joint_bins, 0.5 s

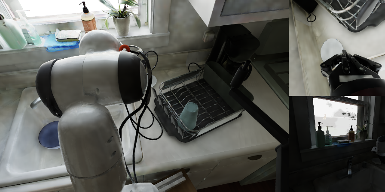R joints -10 25 -14 -121 -60 152 -16, 548 -310 49, 9 -57 -82, -71 54 -45, 3. Camera -81 -51 835, 57 -25 -78, -40 -92 0

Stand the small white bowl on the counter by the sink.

128 128 128 128 128 128 128 0
